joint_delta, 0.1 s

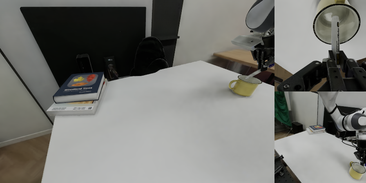R joints 22 38 -48 -116 7 138 94, 502 -308 152, -21 -33 -92, 86 -51 -2, 15. Camera 298 447 377, 75 -33 -58, -42 -91 -2

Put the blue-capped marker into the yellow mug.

R468563545521531546510485
